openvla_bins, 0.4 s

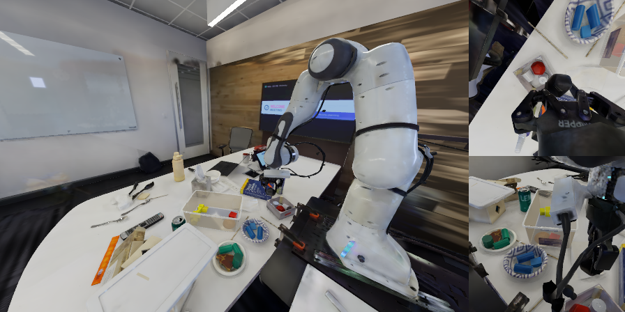R 228 219 853, 1 94 34, -99 -3 12, 59. Camera 649, 3 -94 -34

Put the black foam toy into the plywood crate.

161 132 147 128 127 129 55
